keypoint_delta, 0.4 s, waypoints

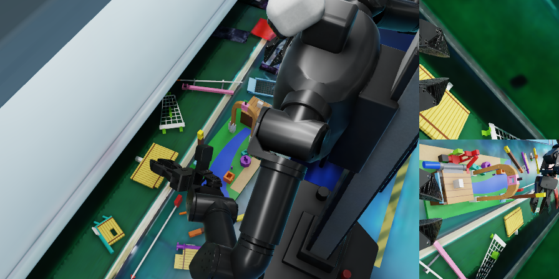R 216 1075 1070, -58 57 -58, -70 0 71, 22. L -173 1146 691, -70 31 64, 67 58 46, 28. Camera 1265, 0 83 56, 100 0 0

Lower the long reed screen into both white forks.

R500500500497500503503500497 L472494549507547472499570447
